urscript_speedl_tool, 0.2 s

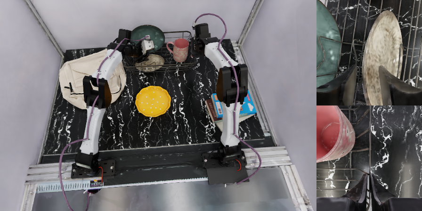R 189 812 769, -4 73 68, 100 -1 7, 5. L -83 820 769, 75 55 38, 20 35 -91, 34. Camera 932, -2 88 48, 100 2 0

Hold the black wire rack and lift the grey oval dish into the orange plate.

speedl(in_tool([0.000, 0.000, 0.000, 0.00, 0.00, 0.00]), a=5) # right
rq_move(255) # right
speedl(in_tool([0.001, 0.001, -0.002, -0.01, 0.00, 0.01]), a=5) # left
rq_move(158) # left
